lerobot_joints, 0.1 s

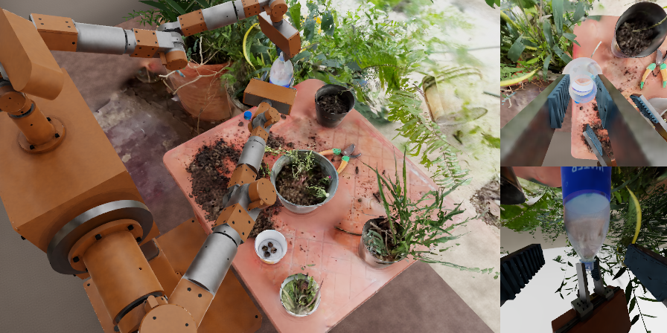R joints 158 -121 -149 -11 -5 4 -126, 690 237 243, 77 60 -24, -60 80 4, 88. L joints -153 -96 117 -41 -14 88 -24, 747 289 285, 26 3 -96, 3 -100 -3, 26. Camera 67 -482 1189, 30 43 -85, 82 -57 0
{"right_j1.pos": 158.3, "right_j2.pos": -120.8, "right_j3.pos": -149.5, "right_j4.pos": -10.7, "right_j5.pos": -5.1, "right_j6.pos": 3.8, "right_j7.pos": -125.9, "right_grip.pos": 100, "left_j1.pos": -152.6, "left_j2.pos": -95.9, "left_j3.pos": 117.2, "left_j4.pos": -41.5, "left_j5.pos": -13.9, "left_j6.pos": 87.9, "left_j7.pos": -23.6, "left_grip.pos": 30}

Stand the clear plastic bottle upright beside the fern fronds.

{"right_j1.pos": 158.3, "right_j2.pos": -120.8, "right_j3.pos": -149.5, "right_j4.pos": -10.7, "right_j5.pos": -5.1, "right_j6.pos": 3.8, "right_j7.pos": -125.9, "right_grip.pos": 100, "left_j1.pos": -154.2, "left_j2.pos": -96.2, "left_j3.pos": 116.9, "left_j4.pos": -37.9, "left_j5.pos": -14.8, "left_j6.pos": 86.6, "left_j7.pos": -22.5, "left_grip.pos": 23}
